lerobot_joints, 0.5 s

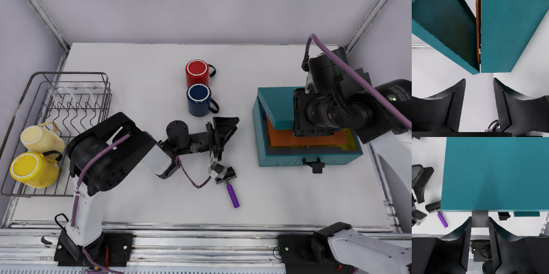R joints 21 74 78 -66 11 15, 262 -225 227, 50 0 -86, 5 -100 3, 26. L joints -41 127 46 79 39 91, 332 -85 99, 18 -98 -2, -1 2 -100, 45. Camera -1 0 728, 43 0 -90, 1 -100 0
{"right_j1.pos": 20.9, "right_j2.pos": 74.1, "right_j3.pos": 78.2, "right_j4.pos": -65.9, "right_j5.pos": 10.8, "right_j6.pos": 15.1, "right_grip.pos": 30, "left_j1.pos": -40.6, "left_j2.pos": 126.8, "left_j3.pos": 46.1, "left_j4.pos": 79.2, "left_j5.pos": 39.0, "left_j6.pos": 91.0, "left_grip.pos": 52}

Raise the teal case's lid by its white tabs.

{"right_j1.pos": 15.5, "right_j2.pos": 92.0, "right_j3.pos": 109.8, "right_j4.pos": -69.2, "right_j5.pos": 8.7, "right_j6.pos": 10.4, "right_grip.pos": 11, "left_j1.pos": -40.6, "left_j2.pos": 126.8, "left_j3.pos": 46.1, "left_j4.pos": 79.2, "left_j5.pos": 39.0, "left_j6.pos": 91.0, "left_grip.pos": 51}
